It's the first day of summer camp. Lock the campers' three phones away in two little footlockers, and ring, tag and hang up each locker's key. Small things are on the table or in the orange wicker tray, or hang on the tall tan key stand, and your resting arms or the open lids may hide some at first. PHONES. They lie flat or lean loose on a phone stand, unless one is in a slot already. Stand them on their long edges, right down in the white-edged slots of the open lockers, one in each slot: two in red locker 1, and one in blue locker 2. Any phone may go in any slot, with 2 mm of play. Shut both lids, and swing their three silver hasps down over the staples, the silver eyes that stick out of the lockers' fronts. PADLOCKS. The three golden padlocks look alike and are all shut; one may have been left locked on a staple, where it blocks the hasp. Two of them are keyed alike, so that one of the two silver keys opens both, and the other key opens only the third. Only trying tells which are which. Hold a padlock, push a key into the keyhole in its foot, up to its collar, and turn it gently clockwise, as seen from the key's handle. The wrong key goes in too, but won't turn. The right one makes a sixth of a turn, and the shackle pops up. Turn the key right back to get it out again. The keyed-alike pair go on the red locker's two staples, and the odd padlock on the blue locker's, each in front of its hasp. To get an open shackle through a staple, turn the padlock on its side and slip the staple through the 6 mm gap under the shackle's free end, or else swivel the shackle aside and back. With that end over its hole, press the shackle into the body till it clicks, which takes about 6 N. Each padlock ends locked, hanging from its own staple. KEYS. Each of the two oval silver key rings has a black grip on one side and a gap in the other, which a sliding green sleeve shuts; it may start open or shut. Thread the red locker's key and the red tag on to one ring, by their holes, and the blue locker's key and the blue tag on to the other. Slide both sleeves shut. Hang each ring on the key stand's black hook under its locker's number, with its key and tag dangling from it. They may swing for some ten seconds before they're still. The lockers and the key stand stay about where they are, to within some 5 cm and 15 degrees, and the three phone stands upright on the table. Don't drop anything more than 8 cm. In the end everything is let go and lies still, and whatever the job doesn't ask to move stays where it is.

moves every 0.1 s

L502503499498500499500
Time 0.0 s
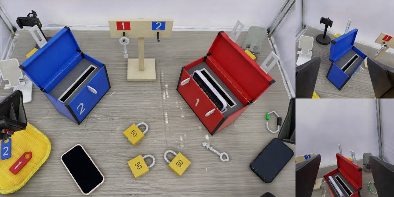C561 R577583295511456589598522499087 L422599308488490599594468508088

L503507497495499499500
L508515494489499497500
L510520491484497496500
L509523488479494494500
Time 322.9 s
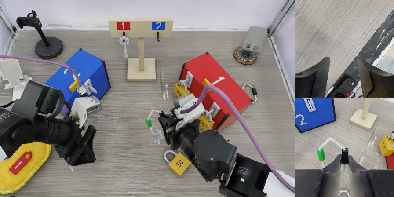C561 R512633311450524583585499552010 L461648292559580512563463432051

L443518487500498515500
L444517486500499515500
L444518485499499515500
L444517484499500515500
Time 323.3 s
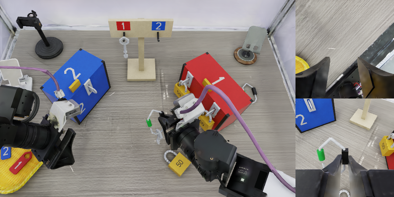C561 R512633311450524583585499552010 L446650291549585517571471436051

L445517484498500515500
L446516483498501514500
L446516483498501514500
L447516482498501514500
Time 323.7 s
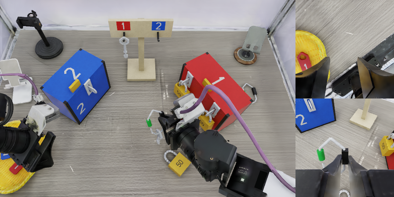C561 R512633311450524583585499552010 L430653290539590521578480440051

L448515482498502514500
L449514482497502513500
L449514482497502513500
L450515482496502513500
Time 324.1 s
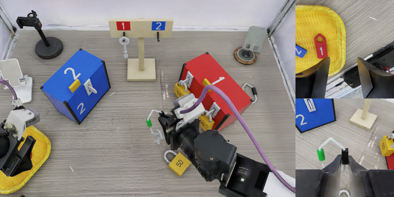C561 R512633311450524583585499552010 L415655288528593524583490445051

L455517483495503512500
L461517485495503510500
L466517488496503509500
L473514491497503508500
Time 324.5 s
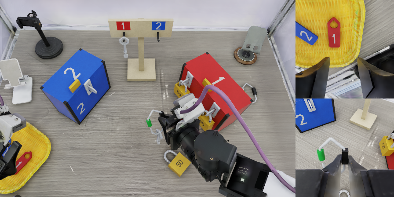C561 R512633311450524583585499552010 L403658286520595523584495446051

L481516493498503506500
L487517495497503505500
L491519495497502503500
L492518495497502503500
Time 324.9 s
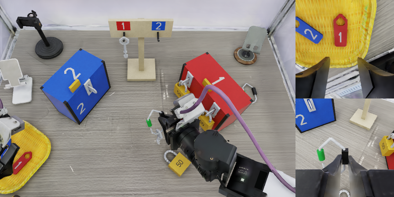C561 R512633311450524583585499552010 L400661286518596524584498445051

L493516495497501503500
L495515495497501503500
L496515495497501502500
L498515495496501502500
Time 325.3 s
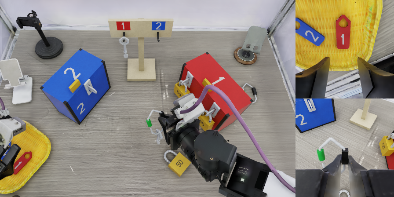C561 R512633311450524583585499552010 L399664286516596524584500445051

L499512494496501501500
L499509494496501501500
L499507493497500501500
L500507492496500501500
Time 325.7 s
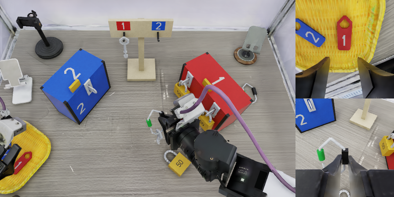C561 R512633311450524583585499552010 L399665287516596524584500445051

L500507492496501501500
L500507492496501501500
L500506492496500501500
L500504495
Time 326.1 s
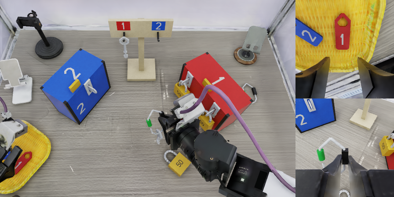C561 R512633311450524583585499552010 L399666285515596522584499445051

L500502497
L500501499
hold
hold
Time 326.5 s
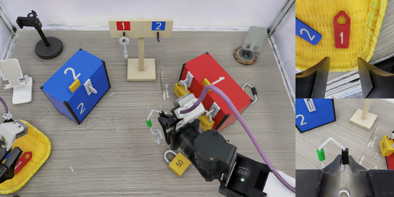C561 R512633311450524583585499552010 L399667285515597521584499445051

hold
L501504502
L501510503
L502514504
L501515505
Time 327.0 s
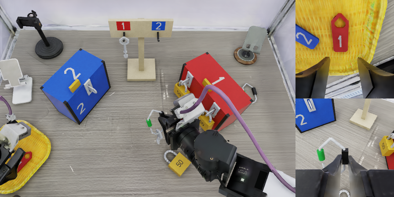C561 R512633311450524583585499552010 L400670285516597519583498444051

L499509506
L498508506
L498507506
L500509504502499500500
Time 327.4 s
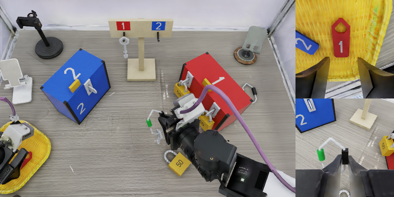C561 R512633311450524583585499552010 L400673286516597520582498443051

L500509504
L500508505
L500508506
L500506505
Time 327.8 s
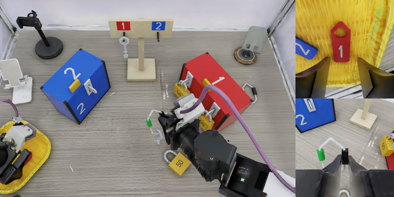C561 R512633311450524583585499552010 L400676286516597520582499443051

L500504504
L500501503
L500501503
L501501502
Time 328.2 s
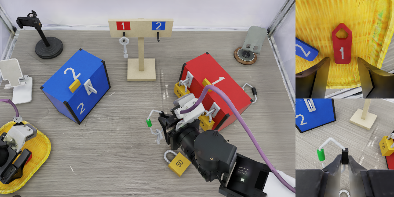C561 R512633311450524583585499552010 L400676287515597521582499443051

hold
hold
hold
hold
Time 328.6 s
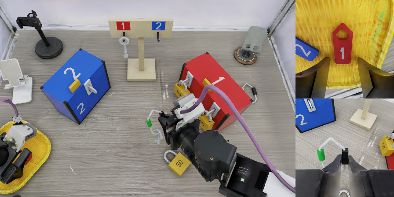C561 R512633311450524583585499552010 L400676287515597521583499444051

hold
hold
hold
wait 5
L501501501500501500460
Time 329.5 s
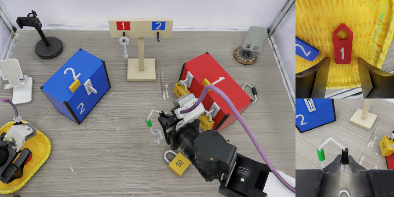C561 R512633311450524583585499552010 L400676287515597521583499445051

L501501501500501500460
L501501500500501500460
L500501499500501500472
L500501500500500500472
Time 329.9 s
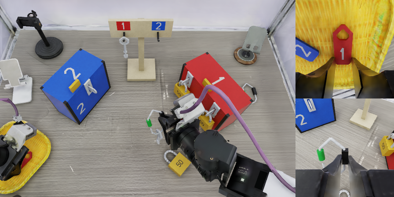C561 R512633311450524583585499552010 L400676287515597521583499445029

L500501500500500500472
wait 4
R493498503501499500491 L500496499
R486497505502497500491 L499490498
R472495511505495501491 L501480498500501499490
R460491515508493502491 L502470497
R457485516510492503491 L503465498
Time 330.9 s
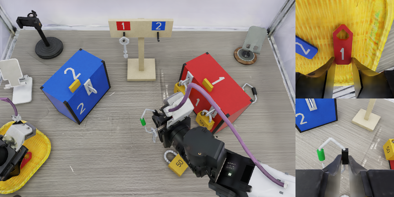C561 R506636314449524582584496554010 L400673287515597521583499445029

R454479516512491505491 L511461500500502498490
R451474515513490506491 L521462499499503496490
R449474515513489506491 L527462498497503495490
R451477511512489505491 L534462498497502493490
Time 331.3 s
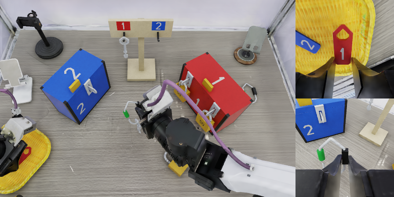C561 R494634319443517580580493559010 L404664288517596520580498441029

R455479507511490505491 L538462498497500492490
R457480504511491505491 L543463498496500491490
R467483501509493504491 L532471497497498493490
R474485495507494503491 L533472497497498493490
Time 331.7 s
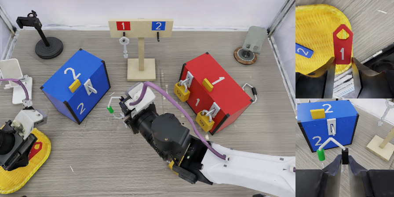C561 R484631321437510577577490563010 L415657290523596517577493437029

R479487490505495503491 L534472497497497492490
R479488487504496503491 L541468500497499492490
R482491491504497502490 L532472500498499493490
R487494494503499502491 L532473499498498493490
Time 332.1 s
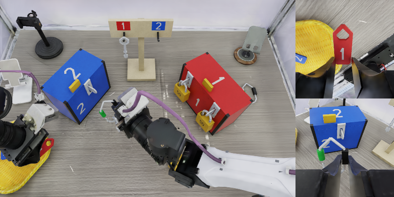C561 R480629317434507574574490567010 L425651291528595514575488435029

R491495496 L534474498496497492490
R492495495 L541471500496499492490
R493495496 L533476500497499493490
R494495498 L532476500497498493490
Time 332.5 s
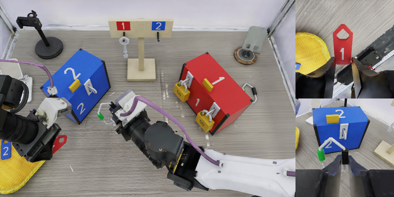C561 R479629316433507574574490567010 L435647292533594511572482433029

R496496501 L534475500497497493490
R496496501 L540471502497499492490
R495496501 L533475501498499493490
R495496501 L528477501497498493490
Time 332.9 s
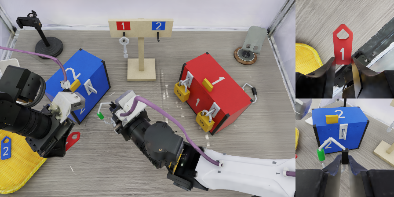C561 R479629316434506575574490566010 L446642293538592508570477432029

R495496500 L525478501498498494490
R497497500 L526477502498499494490
R499498500 L525477501499500494490
L520479501499499494490
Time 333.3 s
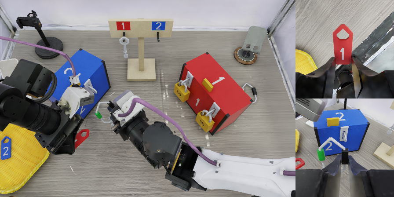C561 R478628316434505575574490566010 L452639294541591506569473433029

L514482501500499495490
L512483500500499496490
L511484500500499496490
L512483501500500496490
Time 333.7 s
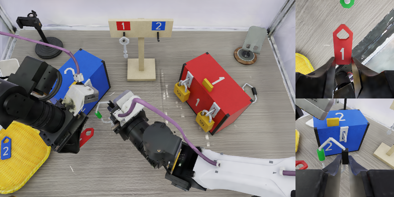C561 R478628316434504575574490566010 L456637294543590505568471433029

L511483502501500496490
L511483502501500496490
L509484501501500496490
L507485501501500497490
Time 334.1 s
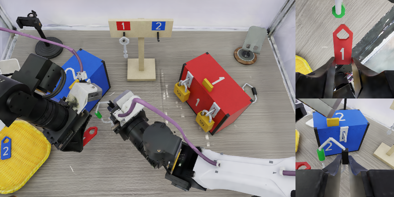C561 R478628316434504575574490566010 L458636294544590504568470433029

L505487500501500497490
L503487500
L502487500
L502488500
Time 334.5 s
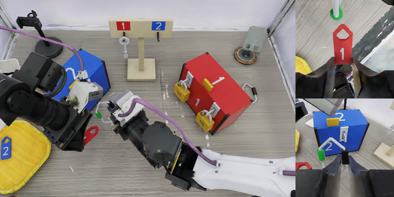C561 R478628316434504575574490566010 L459635295545589504567469433029

L502489500
L501493498
L499496497
L499498498
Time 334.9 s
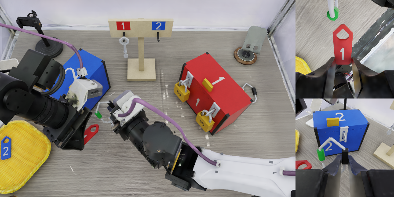C561 R478628316434504575574490566010 L459633294546589504567468433029

hold
hold
hold
hold
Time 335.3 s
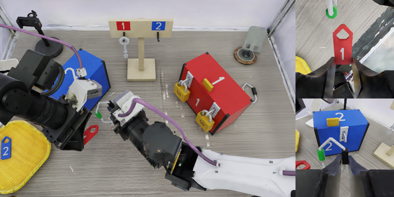C561 R478628316434504575574490566010 L459633294546589504567468433029

hold
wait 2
L501500503
L502499505
L501499505
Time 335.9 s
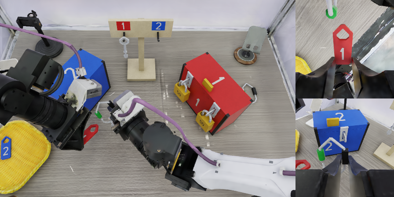C561 R478628316434504575574490566010 L459632295547588505567469432029

L501500504
L501503503
L501504502
L501504502
L500504502
L500503502
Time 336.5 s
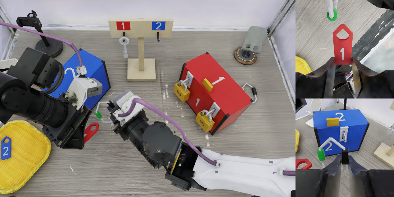C561 R478628316434504575574490566010 L459632295547588505567468433029

L500502502
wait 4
R498500497
R496500495500498499491
R496500495
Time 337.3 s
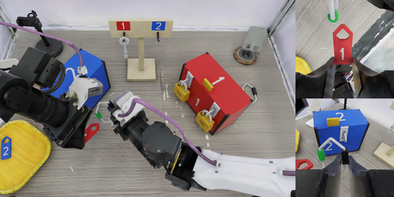C561 R478628316434505575574489566010 L460633295546589504567468433029

R495500493
R493499491500497500491
R493499491
R493498491
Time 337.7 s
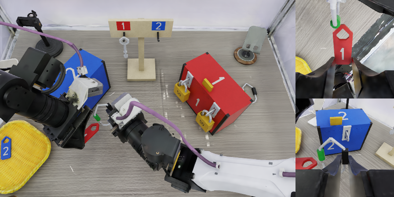C561 R477628315433505574573489567010 L460633295546589504567468433029

R493498490500497500491
R494499491
R494498491
R493499490500497500491
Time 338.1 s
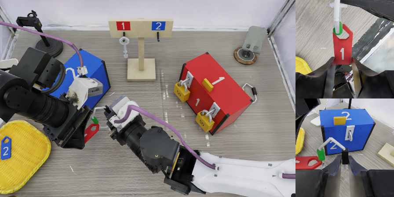C561 R475628312431505572572489569010 L460633295546589504567468433029

R494498491
R494498491
R494499491500497500490
R494499492
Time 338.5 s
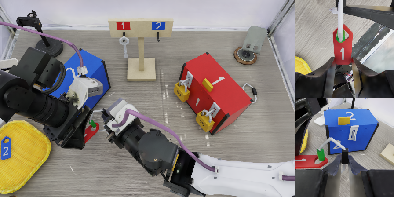C561 R474628310430505571571489570010 L460633295546589504567468433029

R496498494
R497498496
R497498496
R497498496
R497499496
R497498496
